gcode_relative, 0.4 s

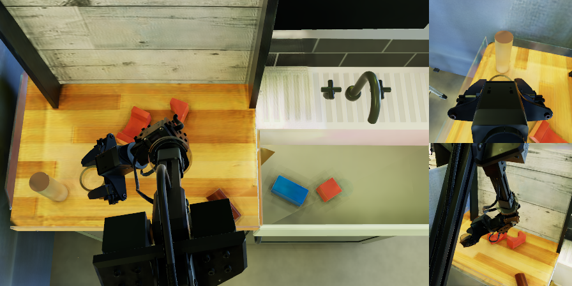R 299 179 149, -21 76 -61, 96 27 1, 40. Camera 150 3 817, 30 -1 -95, 2 -100 1

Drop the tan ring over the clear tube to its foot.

G91 G1 X-0.1 Y-0.4 Z0.5 A0.0 B0.0 C0.0 S29.4
